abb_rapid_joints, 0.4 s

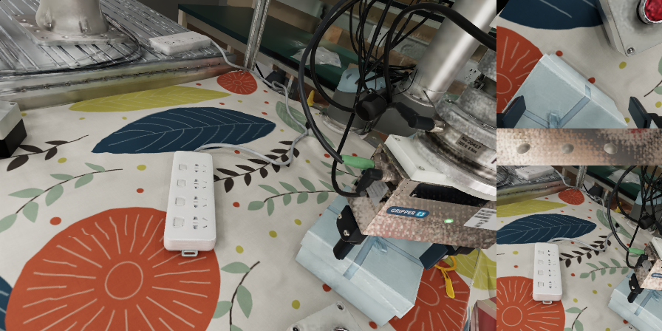R joints 18 -84 97 -104 -90 -28, 458 267 112, 0 0 -100, 72 -69 0, 109. Camera 754 252 368, -65 -46 -61, -69 69 21
MoveAbsJ [18.3,-83.9,96.8,-103.8,-89.8,-27.5], vmax, fine, tool0;
g_MoveTo 109.5;

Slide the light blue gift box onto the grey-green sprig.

MoveAbsJ [23.1,-83.4,97.4,-105.2,-89.6,-27.8], vmax, fine, tool0;
g_MoveTo 110.6;
